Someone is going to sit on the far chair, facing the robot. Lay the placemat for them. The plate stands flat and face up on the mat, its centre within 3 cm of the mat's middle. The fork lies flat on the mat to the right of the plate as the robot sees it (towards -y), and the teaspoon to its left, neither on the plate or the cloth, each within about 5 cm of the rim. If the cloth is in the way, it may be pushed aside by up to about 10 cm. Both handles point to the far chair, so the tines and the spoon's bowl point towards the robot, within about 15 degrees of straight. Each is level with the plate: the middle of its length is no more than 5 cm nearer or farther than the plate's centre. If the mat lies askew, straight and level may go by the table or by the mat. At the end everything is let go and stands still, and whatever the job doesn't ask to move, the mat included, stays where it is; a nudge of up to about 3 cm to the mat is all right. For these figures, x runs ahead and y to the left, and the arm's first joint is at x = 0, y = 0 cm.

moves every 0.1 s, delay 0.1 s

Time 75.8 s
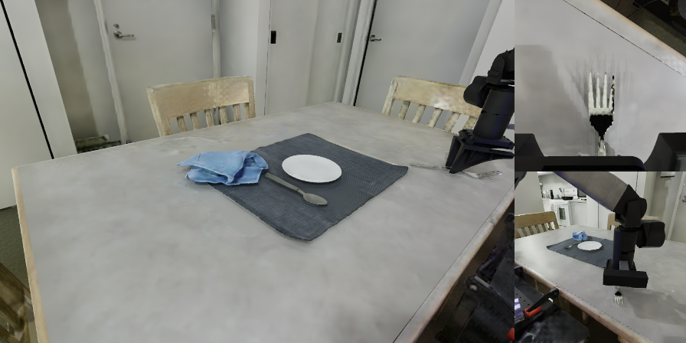C528 R626577414500600499465499406040

R527452486
R526458485500477499500
R518462489501453500500
R505468493502433500500
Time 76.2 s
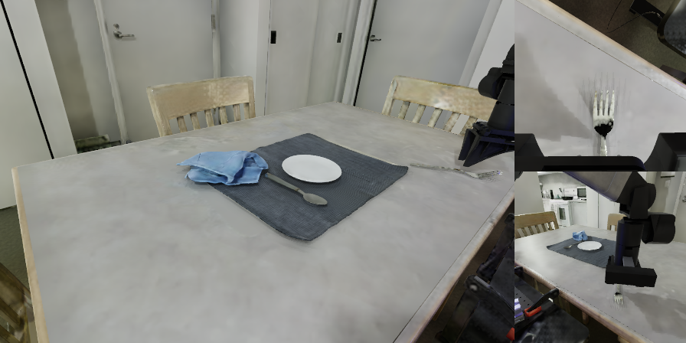C528 R632570412499600498470498405040

R498479492500422499500
R496494483495418498500
R495501478492415498500
R496498478493414498500
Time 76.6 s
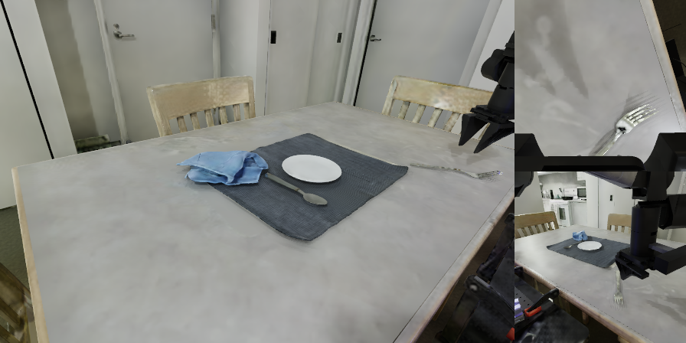C528 R633565415500600504536504407040

R498493481494414498500
R501490483496414498500
R502490485496414498500
R503492486495414498500
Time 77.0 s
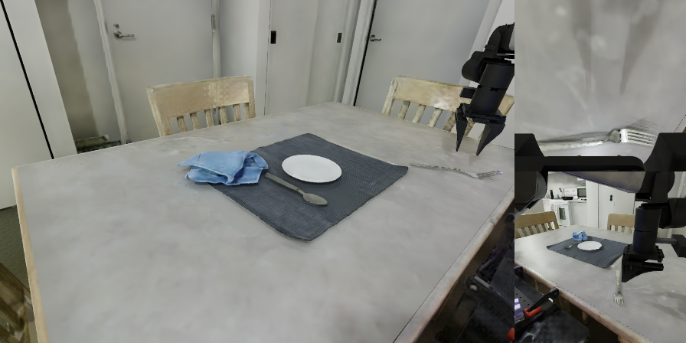C528 R631566412500600503591501460040

R504493489496415498500
R504493491496415498500
R504493492496415498500
R504489496499415499500
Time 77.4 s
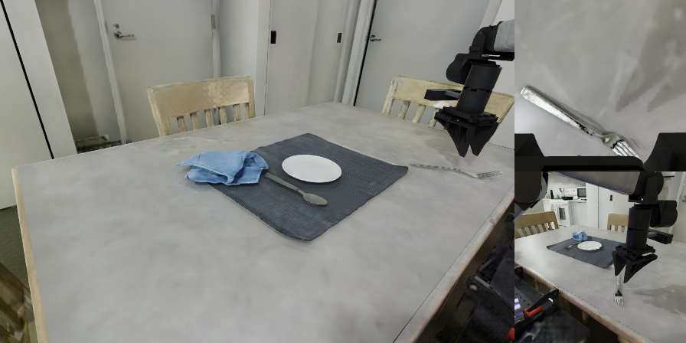C528 R632568407500600497593501536040

R503480504503414501500
R502472512508437502500
R500469517510459502500
R499472517510478501500
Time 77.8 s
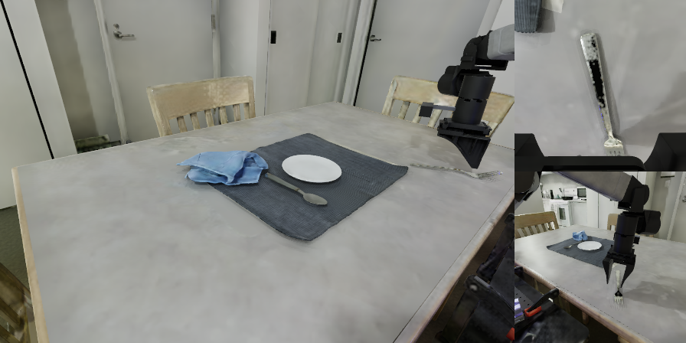C528 R634570403501600491549508587040

R499477511507487501500
R498479506505491500500
R498479505505493500500
R498480504504495500500
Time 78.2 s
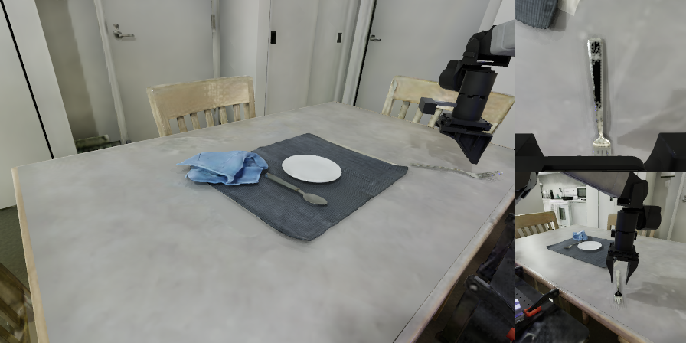C528 R634568406500600495538505592040

R498484502503497500500
R499492500
R500498498
R500501497
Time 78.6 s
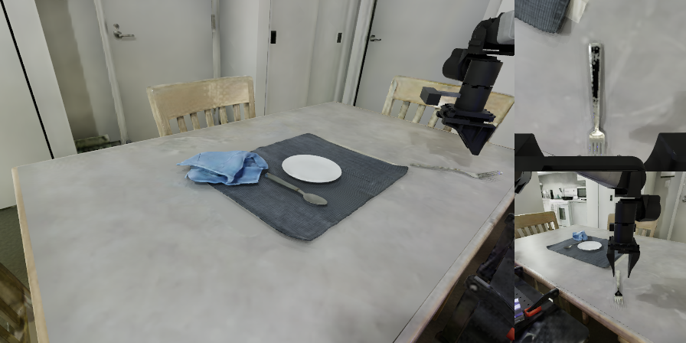C528 R634564408500600499534501594040

R500501497
R500501497
R500501498
R500501498
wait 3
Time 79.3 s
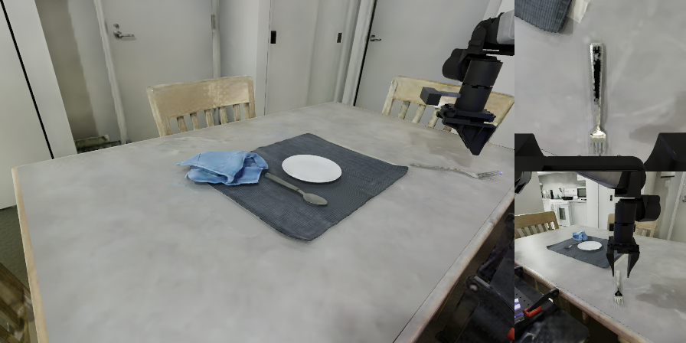C528 R634563407500600499534501594040

hold
hold
hold
R501502500
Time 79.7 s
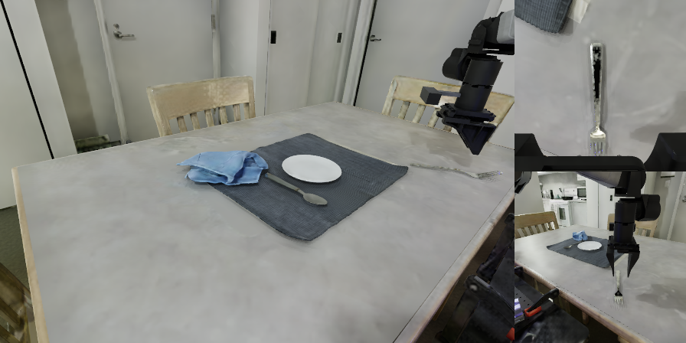C528 R634563407500600499534501594040

R501502500
R497505500502501508500
R493508500503501515500
R490510499505501522500
R489507503508501526500
R489502509513501528500
R486498515517500528500
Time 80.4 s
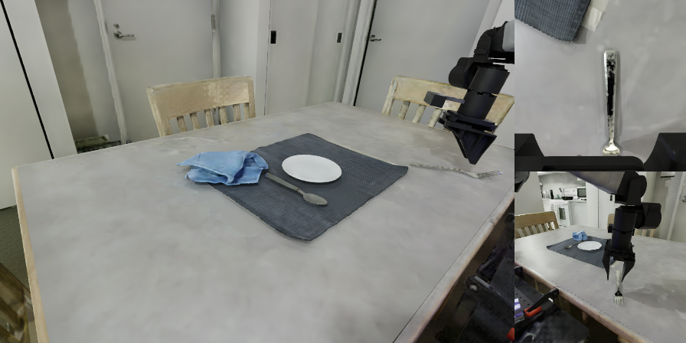C528 R632568404484599496537510593040

R483499516519498528500
R482500517520497528500
R484506517519497524500
R487508517517497519500
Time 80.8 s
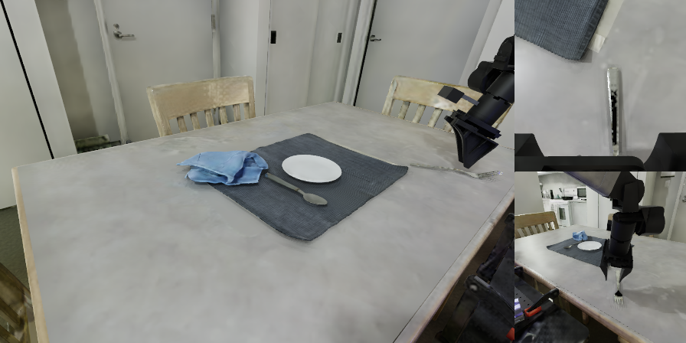C528 R628572403460592505536510593040

R490508518516497515500
R493501517514497510500
R497501515512498507500
R499502513510499504500
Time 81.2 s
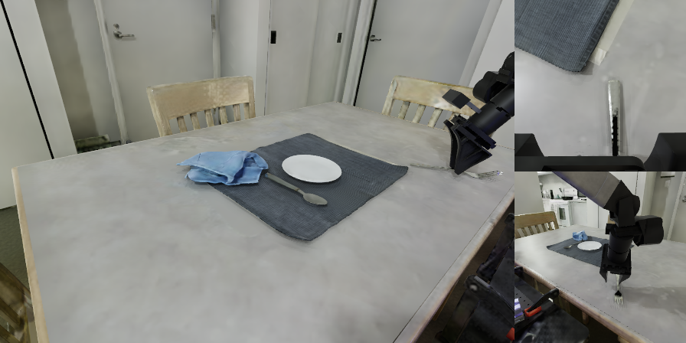C528 R625576405449586511535508594040

R500505510508499503500
R500507509507499503500
R499510510507499503500
R499513509507499503500
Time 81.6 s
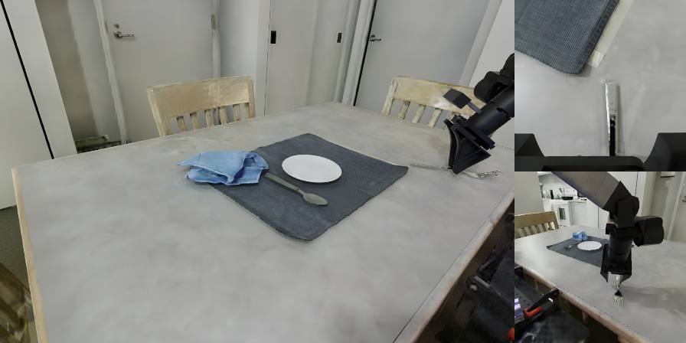C528 R625576405448585513535507594040

R499514509507499502500
R499514509507499502500
R500513509506499502500
R501513509506499502500
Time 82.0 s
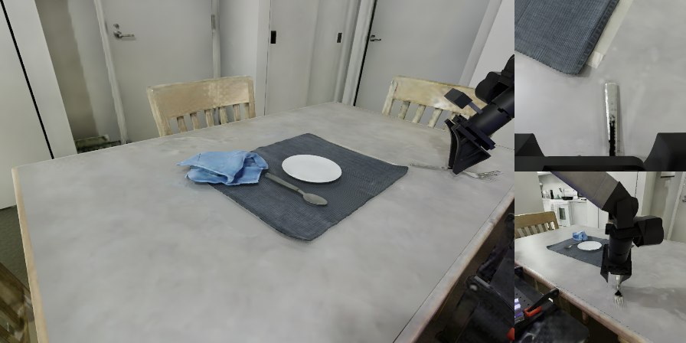C528 R625576405448584514535506594040

R500513509506499502500
R500514509506498501500
R500513509506498502500
R500513509506499502500
R500514509506499502500
R500514509506498502500
R500513509506499501500
R500514509506499501500
R500514509506498501500
R501513509506499501500
R501504508506499501500
R501494506506499501500
R500489511506499501500
R499484516506500501500
R500484516506500501500
R499488511504499501500
R499496502
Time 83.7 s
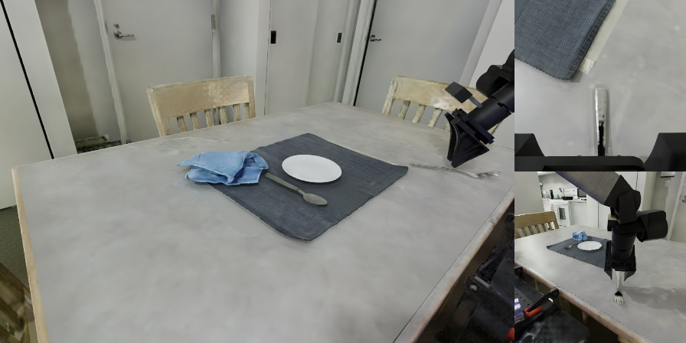C528 R626573409448583518535501594040

R498499498
R498499498
hold
hold
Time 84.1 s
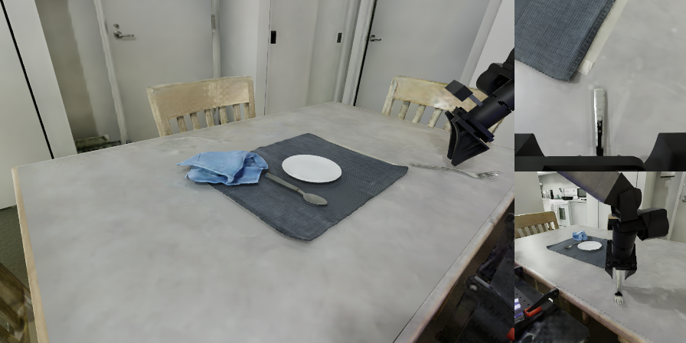C528 R626572409448584518535502594040

hold
R498505500
R499510501
R499514501
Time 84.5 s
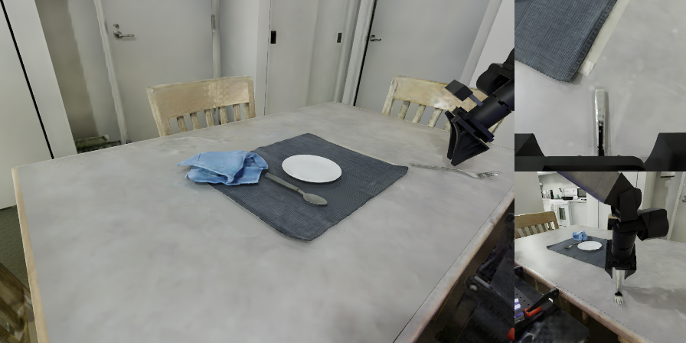C528 R625572409447583518535502594040

R500514501
R500517501
R500520500
R500523500
R500525499
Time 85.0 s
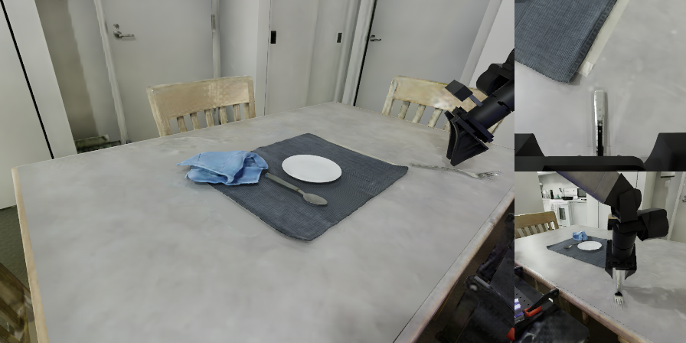C528 R625573409447583518535502594040

R500525500
R500523500
R500520500
R500517500
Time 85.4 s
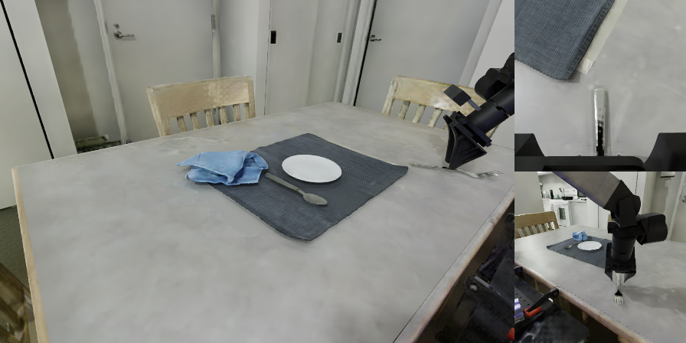C528 R625575409447583518535502594040

R500516499
R500516499
R500515498
R500509500
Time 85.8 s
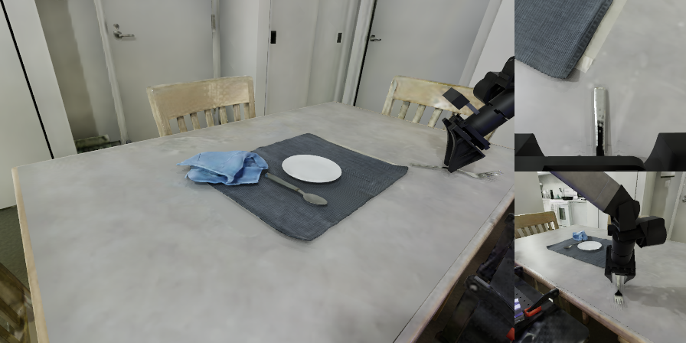C528 R625578409447583518535502594040

R500503501
R500503501
R500503501
R500503501
R500503501
R500503501
R500503501
R500503501
R500503501
R500503501
R500503501501500500460
R500503501501500500460
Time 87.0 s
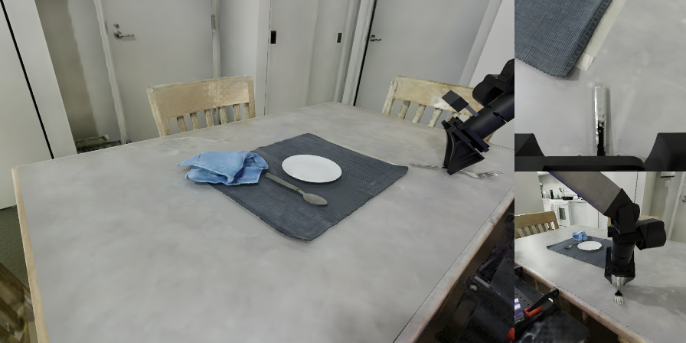C528 R625579410447583518534501594033

R499503496499500501474
R500503496498500500493
R500503497498500500493
R501503497498500500493
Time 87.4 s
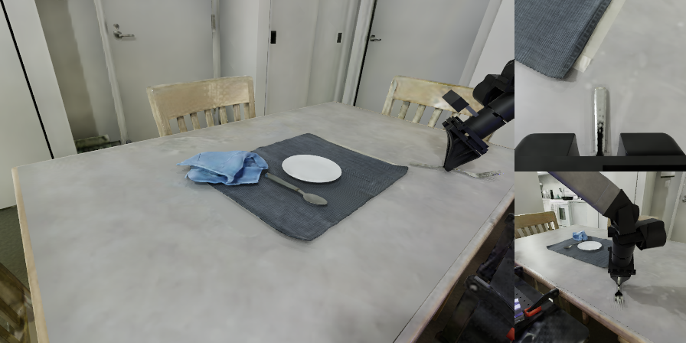C528 R625579410446582519534501594007

R500489497
R500474497
R500460498
R501446498
R501451499
R500461496
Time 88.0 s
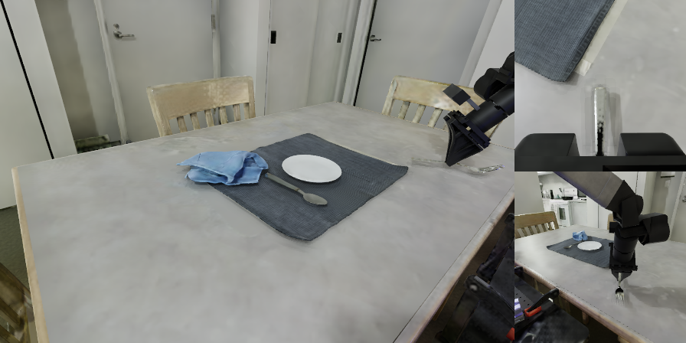C528 R625574411446582518534502594007

R500469493
R500470495
R500470498
R500470499
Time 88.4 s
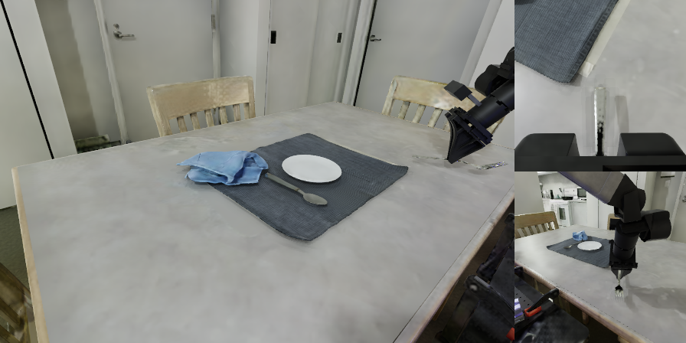C528 R625573410446583515534505594007

R501471500503500499493
R501476501504500499493
R501486501
R500498499
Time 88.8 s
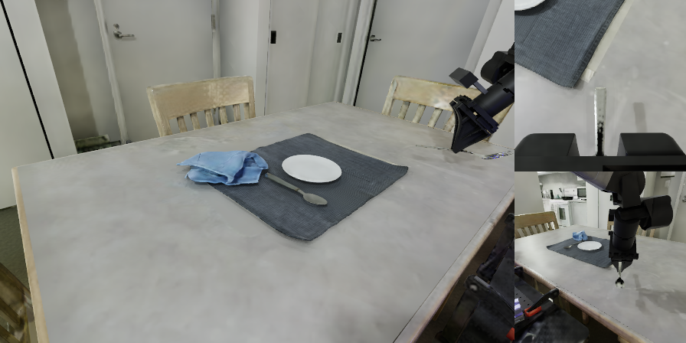C528 R625565410446582518534501594007

R500506498
R500507498
R500507499
R500507499
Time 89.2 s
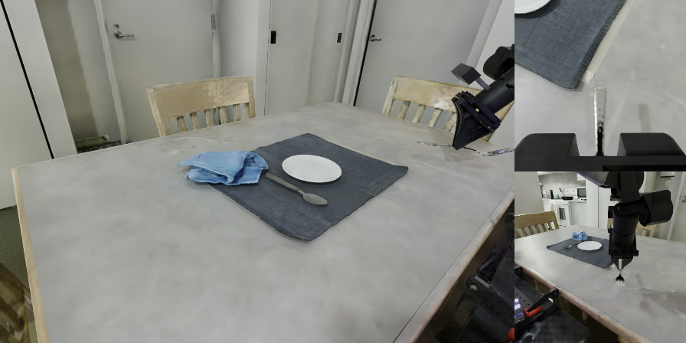C528 R625563410446582519534500594007

R500507499
R500506499
R501506499
R501506499
R501506499
R486506500497502498493
R471505502496504497493
R458505503496505496493
R467504505498505497493
R471503508499508497493
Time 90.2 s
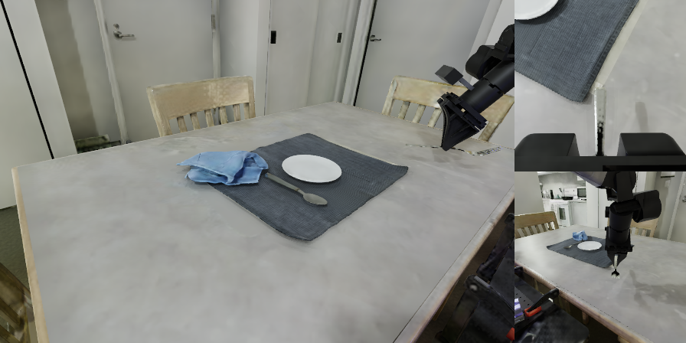C528 R615564409449585515533503595007

R472502511500510497493
R467502512500512496493
R473501512501510498493
R468499513502510499493
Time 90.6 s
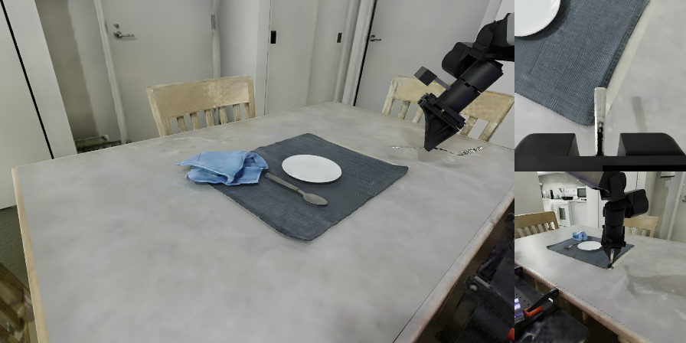C528 R605565408454587515537504593007

R468497516503512499493
R463496519504514498493
R471496518504511499493
R467496517504511501493
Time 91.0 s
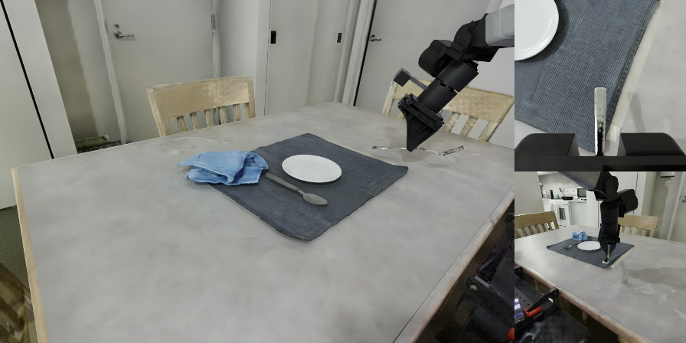C528 R594565409458589517543503590007

R466496516504513501493
R461496518505515501493
R470496517505513502493
R465495516505513503493
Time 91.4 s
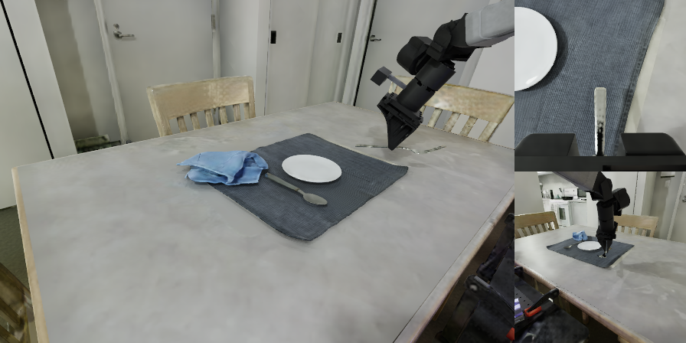C528 R583566410461589522550501586007

R464495517505515504493
R459495520506517504493
R468495517505513504493
R464495515505513506493
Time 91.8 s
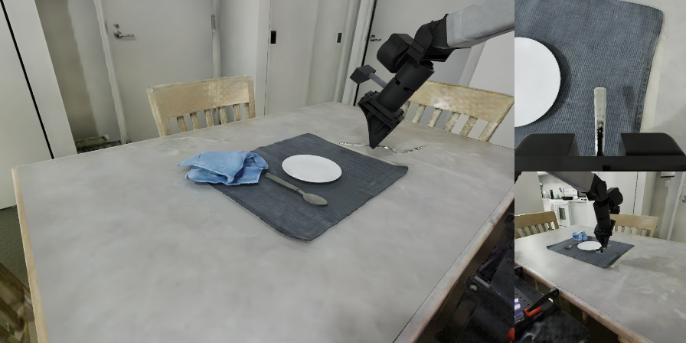C528 R572566411462589527558500581007

R462495516505515507493
R458496518506517507493
R466496517505514506493
R473505514504511506493
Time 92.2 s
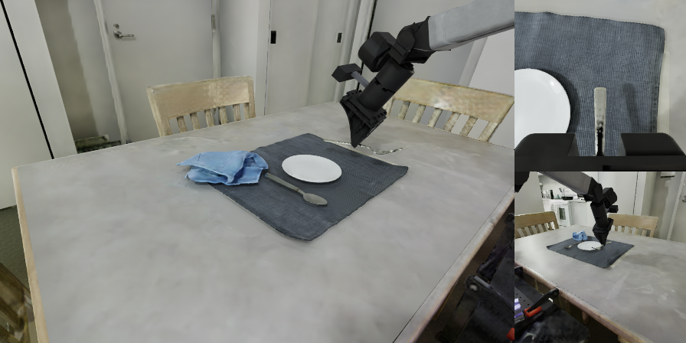C528 R561566412463587533566500575007

R482511514504510505493
R486515515504509505493
R489517514504508504493
R491517512503506504493
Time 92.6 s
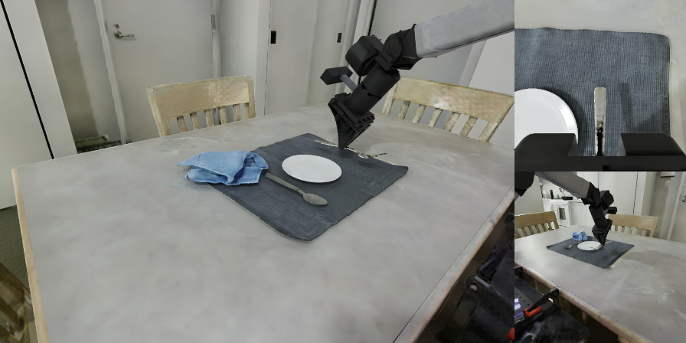C528 R555569414463585538571500570007

R493517509502504503493
R493516507501503503493
R495515506501502502493
R495514506
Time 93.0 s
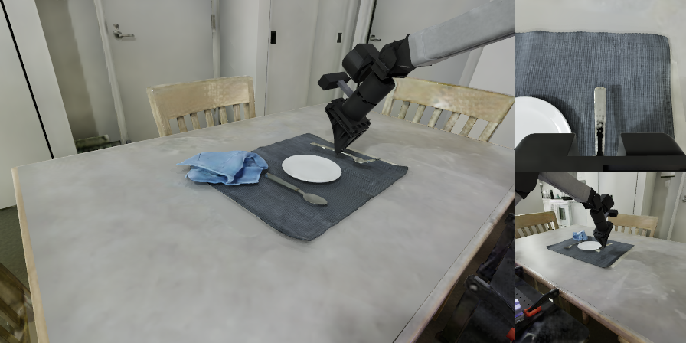C528 R554572416463584540573500568007

R495514505
R495514505
R496511504
R496508504
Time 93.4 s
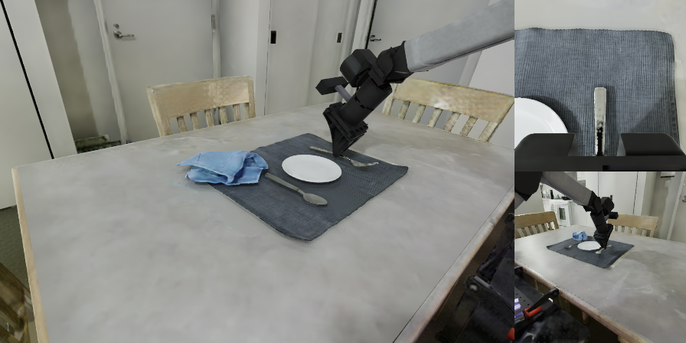C528 R553575416463584540573500568007

R497506504
R497505503
R497506503
R497506503
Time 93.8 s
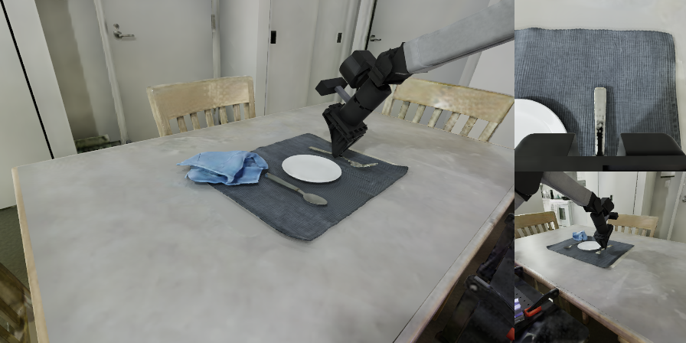C528 R553575417463584540573500568007

R498506502
R499505501
R500502500
hold
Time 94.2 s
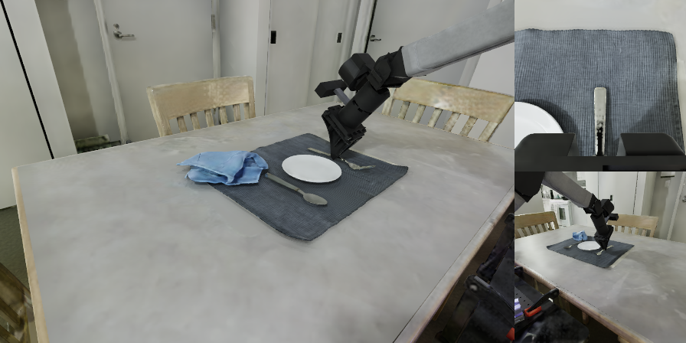C528 R552577417462583541574500567007

hold
hold
hold
R500499500500500500525
R500499500500500500525
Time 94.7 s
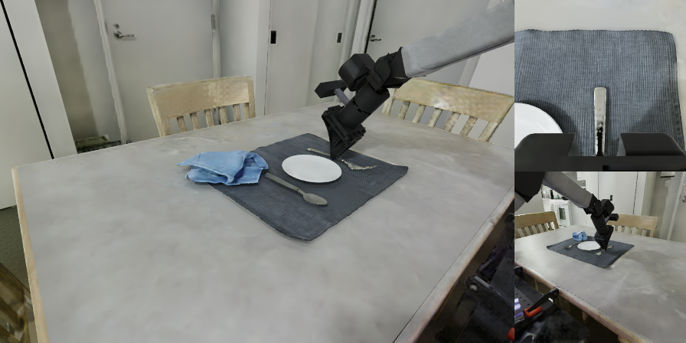C528 R552577417462583541574500567008

R500499500500500500523
hold
hold
hold
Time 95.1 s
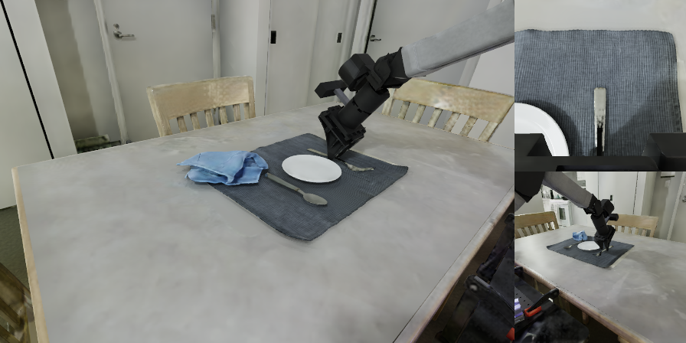C528 R552577417462583541574500567032

hold
R499483502503500502500
R497466504506500504500
R496450506508500506500
R494433509511500507500
R498415501511500507500
R499426499509500506500
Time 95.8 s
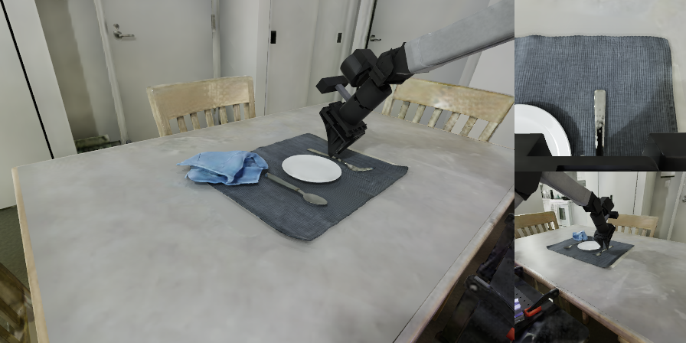C528 R552572418461581543574500567032

R505426487505501504500
R514438468499501500500
R523446450494502496500
R526459441492502495507
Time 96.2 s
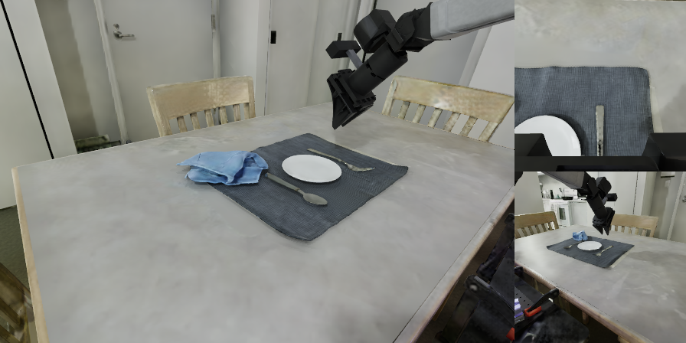C528 R552554416458576549575499567032

R527471441492502495507
R525484448492502495500
R526494451492502495504
R525497454493502495505
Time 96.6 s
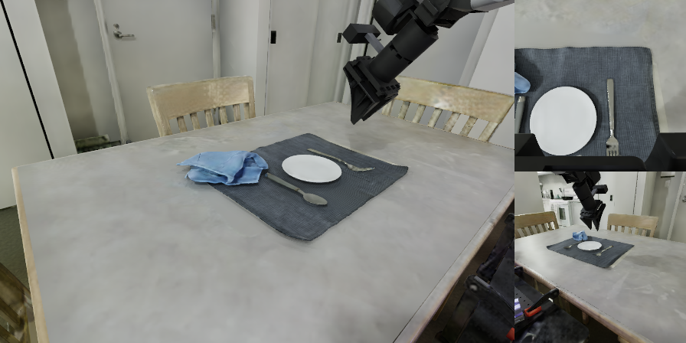C528 R558547401461581544575500566040

R524495456494502496500
R516488469497501498500
R513486475499501499505
R512488478499501499506
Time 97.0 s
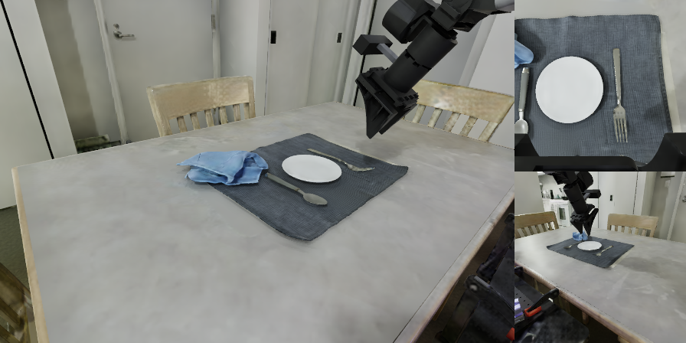C528 R563550390466585539576501565045

R513491476
R511490479499501499500
R510489482
R508488485500501499500
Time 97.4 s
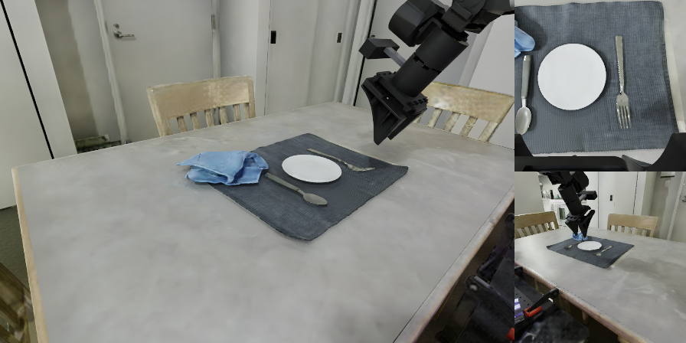C528 R565551384467587537576501565050

R508488485
R508488486
R509489485
R509488487500500500500
